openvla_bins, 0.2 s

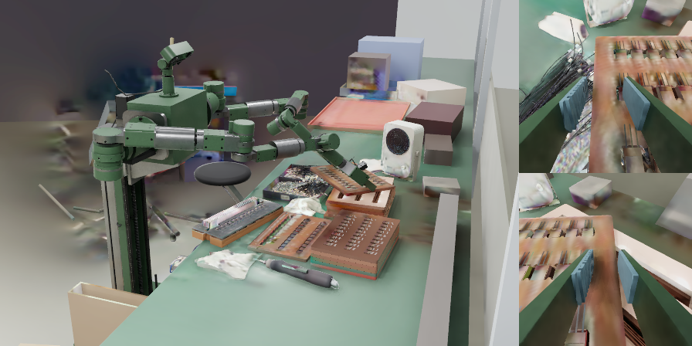R 398 45 2017, 72 51 47, 33 34 -88, 29. L 298 -43 2255, 67 57 47, 34 33 -88, 41. Camera 832, 0 -94 -34

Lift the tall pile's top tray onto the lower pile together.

128 128 128 128 128 128 0 128 130 129 128 128 128 0
